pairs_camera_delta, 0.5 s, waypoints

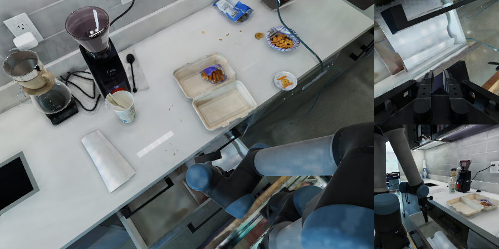R 140 205 934, 38 20 90, 90 -31 -31, 18. Camera 841, 0 -44 -90

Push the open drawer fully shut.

position x=-11 y=+128 z=+10 rotation rx=+1.2 ry=-3.2 rz=-16.1 grip=-1
